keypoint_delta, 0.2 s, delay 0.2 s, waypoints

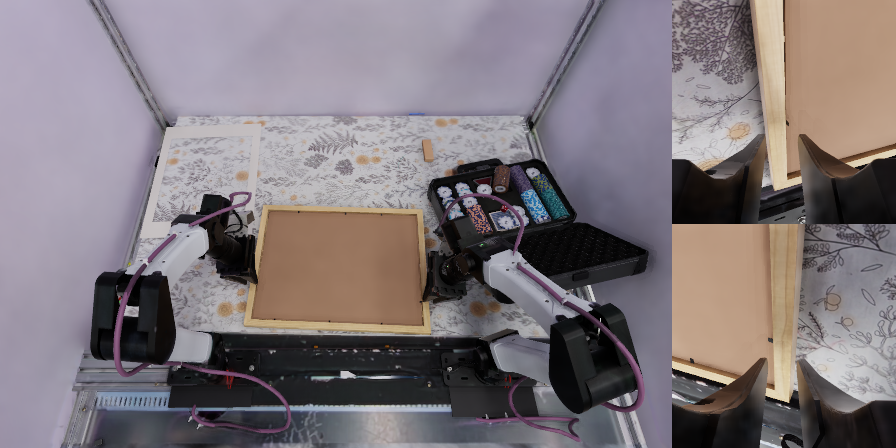R 203 913 334, -29 94 17, 95 30 -3, 24. L -231 909 383, 29 95 13, 96 -29 -7, 25. Camera 954, -2 86 50, 100 2 0

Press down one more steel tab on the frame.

R500498502505501501496498501 L500500501505498498497501499
